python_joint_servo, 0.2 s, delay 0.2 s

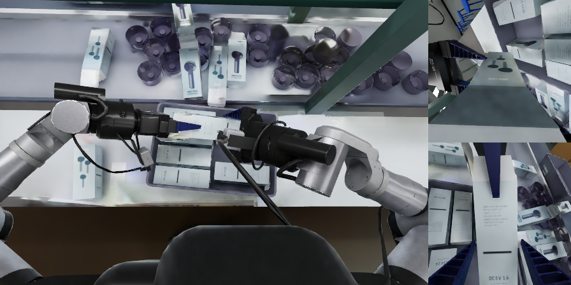R joints -39 -60 34 -135 -58 57 -107, 368 -34 246, 39 67 -64, 91 -16 39, 72. L joints -41 67 -40 -103 128 47 -83, 377 51 253, 5 -88 -47, 41 45 -79, 69. Camera 167 11 884, 25 -3 -97, 0 -100 3
right.servo_j([-0.684, -1.050, 0.598, -2.360, -1.005, 0.998, -1.873])
right.gripper.move(0.072)
left.servo_j([-0.711, 1.167, -0.690, -1.795, 2.233, 0.825, -1.440])
left.gripper.move(0.069)

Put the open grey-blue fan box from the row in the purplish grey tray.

right.servo_j([-0.687, -1.034, 0.611, -2.348, -0.992, 1.001, -1.870])
right.gripper.move(0.061)
left.servo_j([-0.711, 1.167, -0.690, -1.795, 2.234, 0.823, -1.441])
left.gripper.move(0.066)
